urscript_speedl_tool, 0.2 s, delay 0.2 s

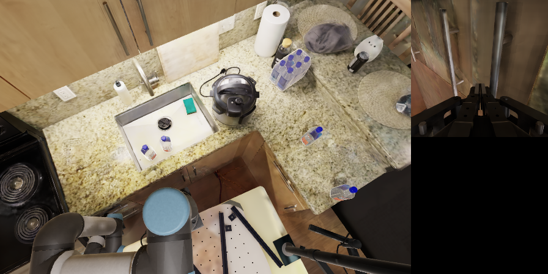R -548 1385 61, -8 65 75, -33 -73 60, 1. Camera 1458, 0 93 36, 100 0 0

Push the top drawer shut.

speedl(in_tool([0.000, 0.006, 0.009, -0.04, 0.02, 0.02]), a=5)
rq_move(255)
